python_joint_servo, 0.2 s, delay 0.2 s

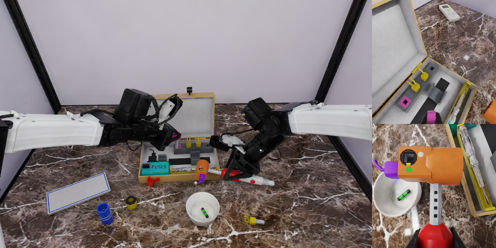R joints 34 106 74 -42 -34 -40, 288 -117 89, -9 61 -79, 95 -17 -24, 30. L joints -40 107 75 -4 11 3, 387 32 148, 47 -67 -57, -78 -63 8, 7. Camera -169 -1 663, 76 0 -65, 0 -100 -1
right.servo_j([0.593, 1.844, 1.292, -0.733, -0.594, -0.690])
right.gripper.move(0.030)
left.servo_j([-0.695, 1.869, 1.309, -0.063, 0.197, 0.054])
left.gripper.move(0.007)

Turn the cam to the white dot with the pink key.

right.servo_j([0.645, 1.913, 1.383, -0.728, -0.560, -0.653])
right.gripper.move(0.017)
left.servo_j([-0.633, 1.853, 1.412, -0.311, 0.644, 0.334])
left.gripper.move(0.001)
